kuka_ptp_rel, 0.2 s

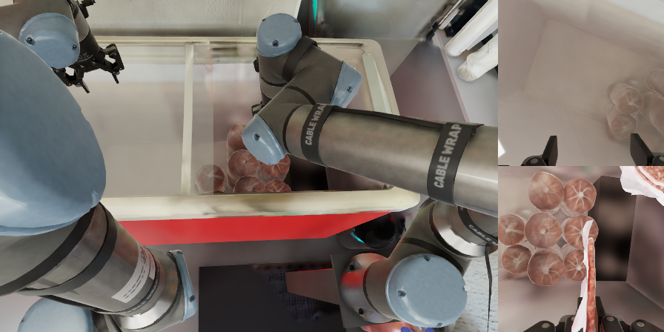R joints -46 -99 -122 -56 83 42, 427 -124 46, 0 -17 -99, 3 -98 17, 12. L joints -74 -103 -111 -57 91 -5, 536 321 87, -1 1 -100, 35 -94 -1, 70. Camera 56 41 722, 35 -10 -93, -10 -99 7

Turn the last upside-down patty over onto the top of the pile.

R: PTP_REL {A1 3.33, A2 -3.89, A3 3.83, A4 -7.12, A5 -4.14, A6 4.93}
L: GRIP(70.4)
